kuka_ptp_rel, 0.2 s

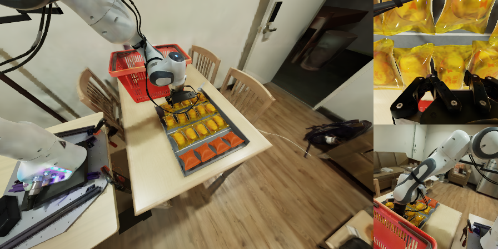R joints 7 39 3 -112 23 152 -96, 601 135 33, 1 21 -98, -100 5 0, 52. Camera 385 -421 575, 29 53 -80, 88 -48 -1

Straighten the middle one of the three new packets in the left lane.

PTP_REL {A1 0.05, A2 0.04, A3 -0.03, A4 0.00, A5 0.06, A6 0.04, A7 -0.04}
GRIP(52.1)
